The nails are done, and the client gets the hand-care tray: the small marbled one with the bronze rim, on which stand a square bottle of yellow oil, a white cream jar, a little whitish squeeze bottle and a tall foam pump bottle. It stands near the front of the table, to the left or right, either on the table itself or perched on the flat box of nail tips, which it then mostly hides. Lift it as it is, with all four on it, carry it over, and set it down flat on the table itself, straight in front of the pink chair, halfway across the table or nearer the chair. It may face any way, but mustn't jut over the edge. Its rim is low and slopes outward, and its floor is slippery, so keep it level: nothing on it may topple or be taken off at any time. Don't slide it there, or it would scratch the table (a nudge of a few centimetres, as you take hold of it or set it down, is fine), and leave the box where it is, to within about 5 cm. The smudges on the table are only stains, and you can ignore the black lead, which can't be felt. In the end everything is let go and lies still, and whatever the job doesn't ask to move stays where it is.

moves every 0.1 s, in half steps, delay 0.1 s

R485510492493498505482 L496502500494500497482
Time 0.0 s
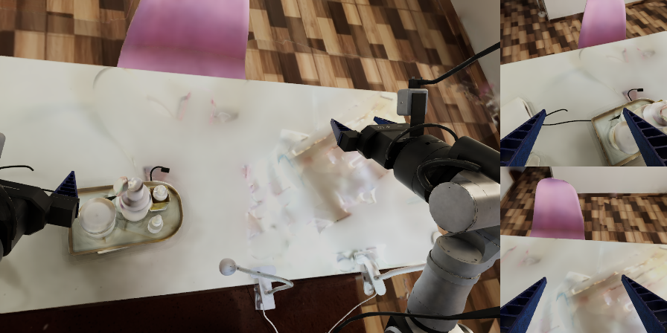C562 R597630337483558580598499522104e616625233 L463633297513559580599497485103e457603179

R469518485489496513482 L492504497488500495482
R443526470480494520472e519496508 L484510496481498492472
R426534456473492525480e525494511 L483516492473496489480
R417534449471488523472 L485518492469496489472
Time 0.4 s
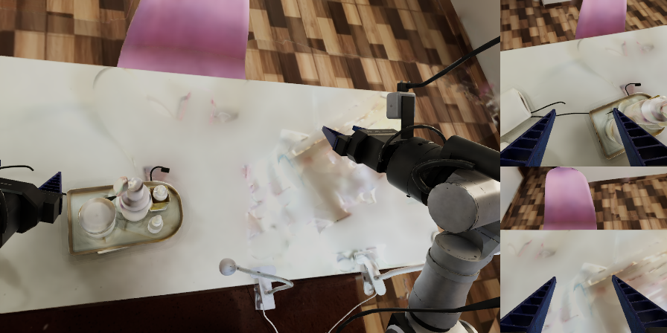C562 R586636331471566570595516525069e616625234 L461635295517569570599489488068e450601185

R417530447467488523481 L489520493469498489481
R411524446468488519472e499496528 L492524495469498489472
R413522445468490515480e507494527 L492526495469496489480
R416522441469490511473 L496524496469496489473
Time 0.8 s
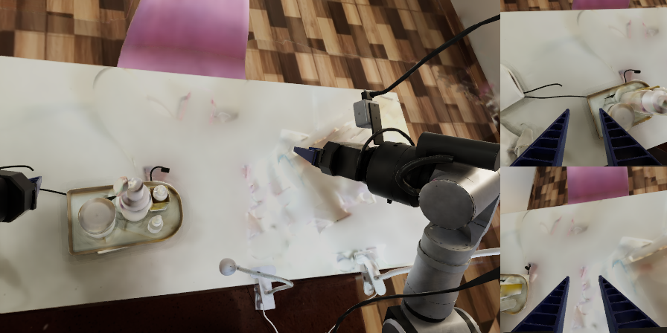C562 R570641320457574552590535526037e615624238 L460640294522581555597479493037e442597195

R414518443469492511482 L498526496469496491482
R410516442467492509491e480494536 L500526496469496491491
R412516440467494505500e488490541 L500526496467494490500
R418520443468494499500 L500524498467494492500
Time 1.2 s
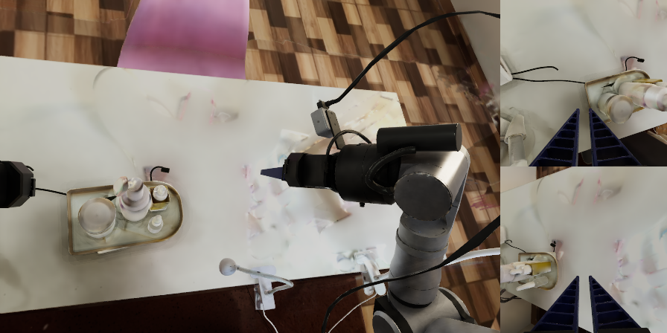C562 R552645307449581530586547519015e610623244 L460645292527590535596470502014e437593207

R414520441466494498500 L502524500469494493500
R419524447468498497500 L504524500471494493500
R424528454470500495500e472486533 L504522498471494493500
R445524468478500496500e492486533 L502516500478496496500e499488544
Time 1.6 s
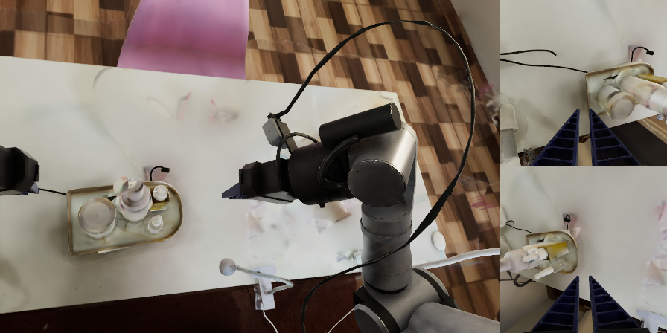C562 R535650296450586509587549509015e601622249 L461650291531594515593467514014e436591220

R468520482488500497500 L502510502486496497500e499490528
R485510492494500497500 L500504500494498499500
R494502499e503496510
Re507498509
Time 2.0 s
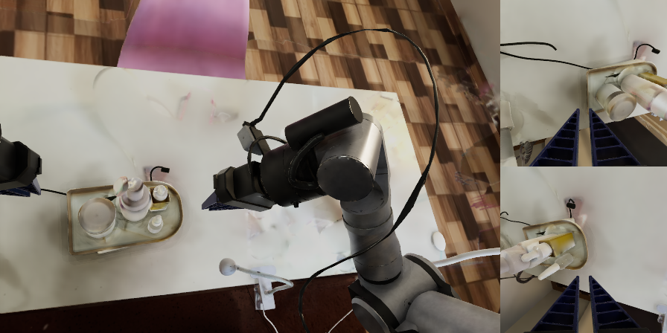C562 R529653292452588501588548504015e600620253 L461652291533594508592467518014e436590225

hold
hold
hold
R494510499 L504512500
R490520499500502502500 L510524501
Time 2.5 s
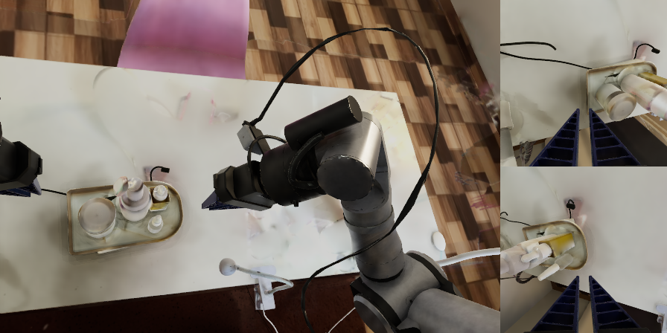C562 R529654292452588502588548505015e601620254 L461652291532594508593467518014e436590225

R488536495498506502500 L518540502500496500500
R487546493496506502500e532500501 L522548502502494502500e505510492
R485546490496506502500e537498508 L524550501e505510492
R492546497500506500500 L520548498502498502500
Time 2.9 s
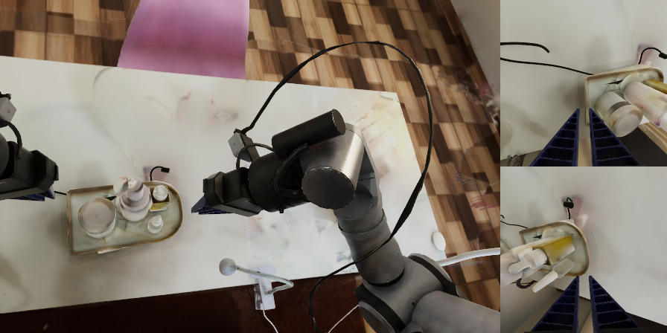C562 R525661292450587502587550500015e603620253 L465660292531594509592467520014e438593225

R488540495 L520544500
R491540493496502500500e515496508 L518540500
R486530497e520490520 L512532503
R492524501 L510526503
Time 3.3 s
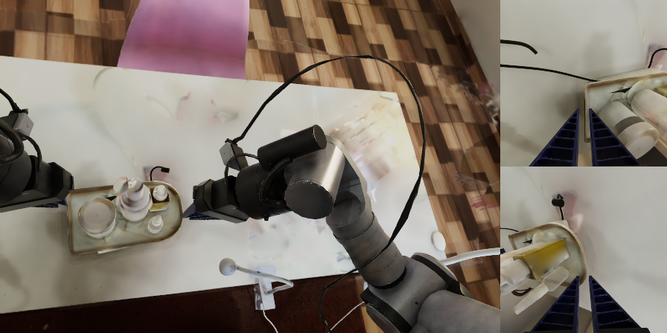C562 R522669291450586503586550497015e606620253 L469669292531595510592468521014e440597224

R492514499 L506518505
R496510500e516490518 L504512502
R498504502e518490518 L502506504
R504502502
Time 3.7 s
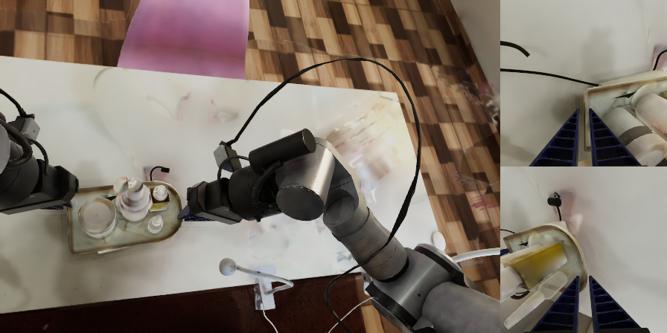C562 R521671291450586502586550497015e608619256 L470673292531595510592468521014e441598225

hold
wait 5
R500504500500500500494 L500500500500498500495
R498506500500500500494 L500500500500498500495
R498508500 L502500500500500500495
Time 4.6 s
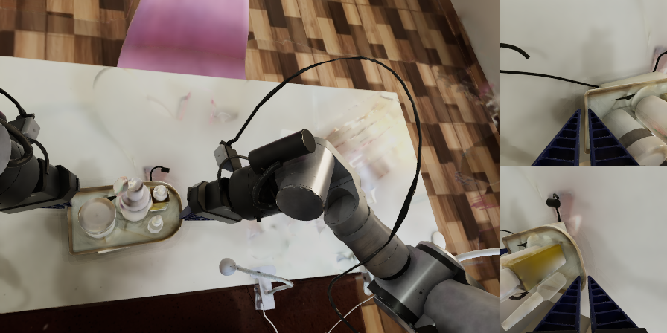C562 R521672291450587503587550497010e609618257 L470673293531595510592468521011e442599225

R498506500e516490518 L502500500
R498504500500500500492e516488518 L500500500500500500493
R502502504502500498492 L500500500500500500495
hold
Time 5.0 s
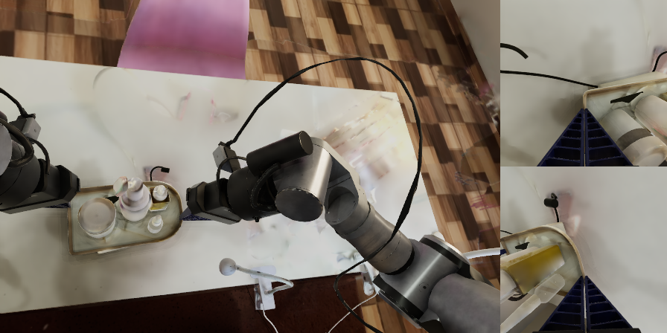C562 R521673291450587503587550497004e610617259 L470673293531595510592468521004e442599225

hold
hold
R500496500 L500496500
R500492500 L500492500
R500486500 L500486500
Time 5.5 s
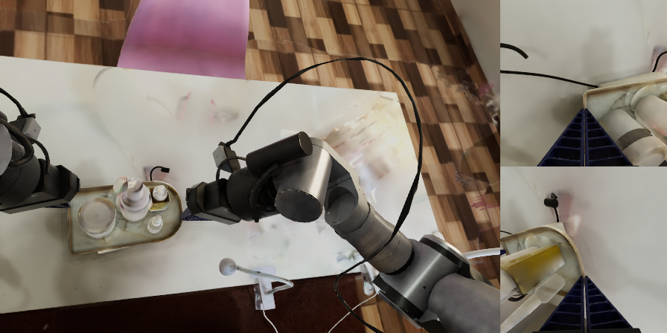C562 R521672291450587503587550497004e611617260 L470673293531595510592468521003e441599225

R500480502e514486522 L500480500
R500478504e516484524 L500478502
R500480504 L500480502
R498488502 L498488500
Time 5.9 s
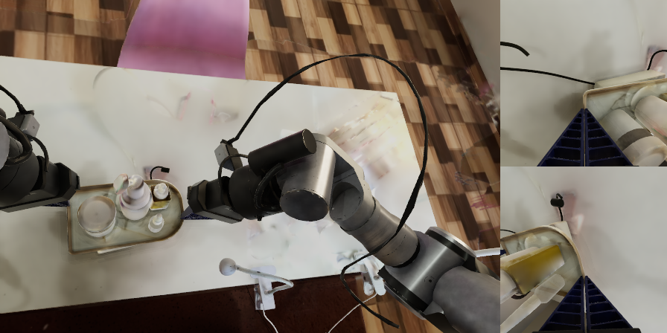C562 R521669291451587503587549497004e612615262 L470670293531595510592468521003e441598225

R498494502 L498494500
L500498500
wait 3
R503498506 L504498504
R507498509 L507498509
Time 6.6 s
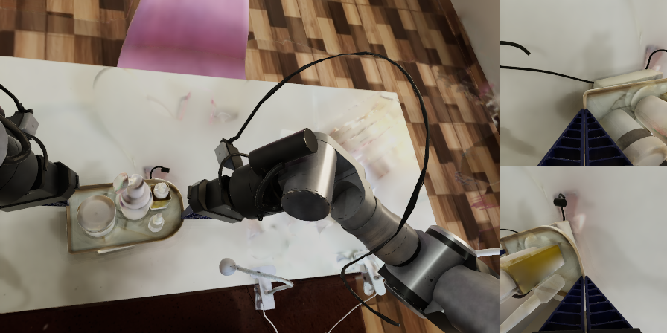C562 R521668291451587503587550497004e612615263 L470669293531595510592468521003e441597225

R516500518 L516500516
R524500525 L524500523
R532500536e526484517 L533500532
R540500540500498500497e530482517 L540500538
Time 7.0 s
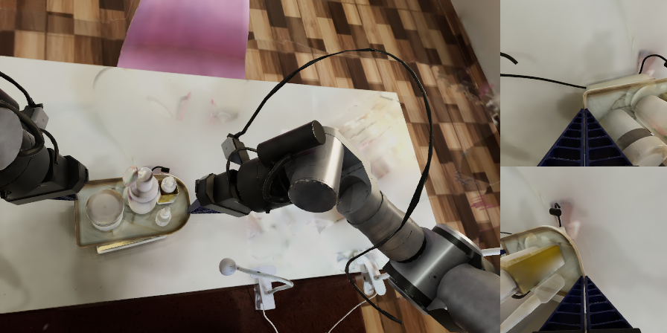C562 R525668295450587503587550497004e615614264 L474668296531595510592468521003e442598229

R547500547 L546500543500498500497
R549500551 L549498547
R553502554 L553498550
R554502556 L555498552
